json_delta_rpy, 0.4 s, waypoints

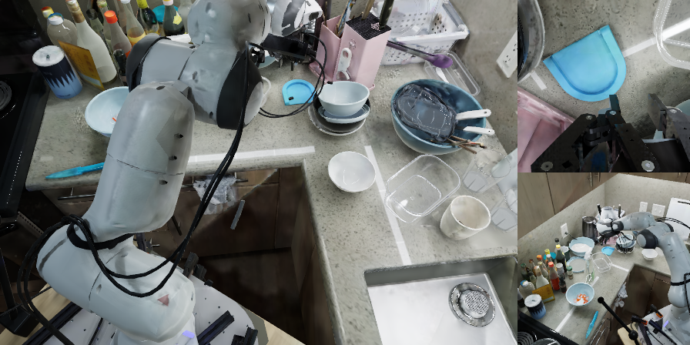R 784 95 110, 13 2 -99, -19 98 0, 36. Camera -38 -272 880, 47 27 -84, 49 -87 0

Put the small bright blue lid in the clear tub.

{"arm": {"position": {"x": 6.3, "y": 2.5, "z": -80.1}, "rotation": {"roll": 0.0, "pitch": 0.8, "yaw": 0.5}}}
